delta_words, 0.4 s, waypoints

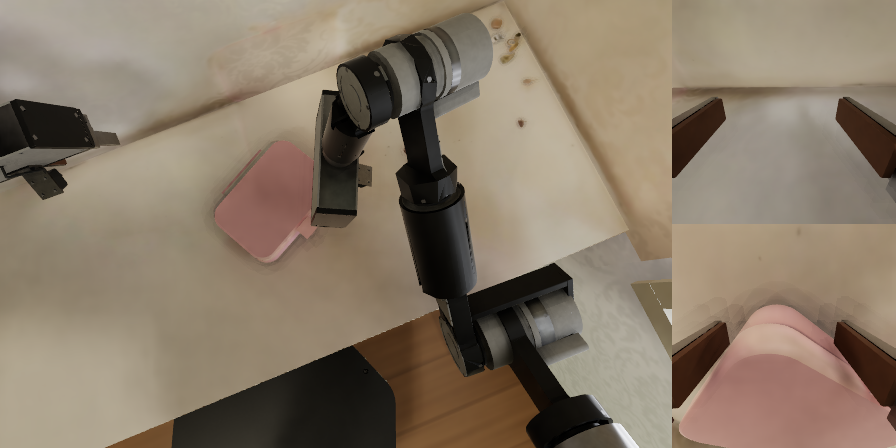R -35 590 162, -16 99 1, -4 0 -100, 67. L -342 499 193, 6 94 35, -95 16 -27, 73. Camera 620, -3 98 18, 100 3 0

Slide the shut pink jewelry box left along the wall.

R left 22 down 1 near 12 tipright 1 close 1 L right 0 open 1
